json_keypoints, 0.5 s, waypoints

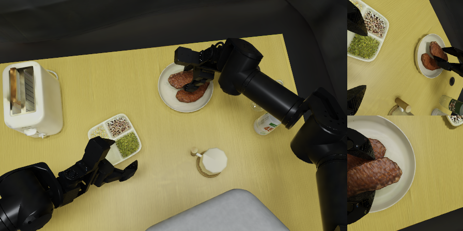R 581 -68 50, 17 39 -90, 98 -19 10, 59. L 328 160 132, 41 -51 -76, -74 -67 5, 91. Camera 183 29 1017, 26 -4 -96, -13 -99 0
{"right": {"points": [561.2, -115.2, 158.5, 542.8, -60.5, 46.2, 619.9, -75.2, 54.1]}, "left": {"points": [278.7, 221.3, 223.2, 286.4, 122.5, 135.5, 368.9, 197.1, 129.5]}}

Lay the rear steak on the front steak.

{"right": {"points": [533.4, -126.8, 157.7, 519.0, -73.4, 45.9, 585.5, -85.0, 52.4]}, "left": {"points": [278.7, 221.4, 223.1, 286.1, 122.3, 135.4, 369.3, 197.7, 129.4]}}
